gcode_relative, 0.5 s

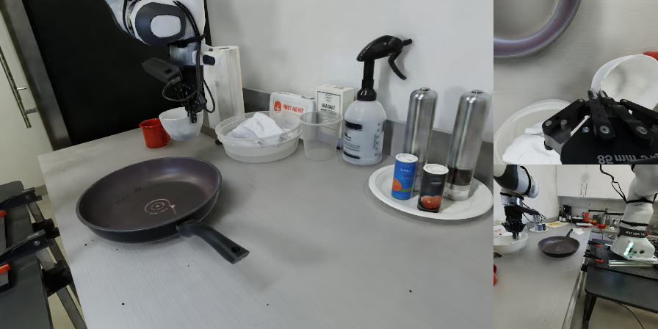R 627 128 125, -2 20 -98, -6 98 20, 5. Camera 260 -673 390, 50 75 -44, 80 -59 -9

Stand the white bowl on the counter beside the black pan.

G91 G1 X-108.8 Y26.1 Z0.3 A0.2 B-0.1 C8.5 S0.0
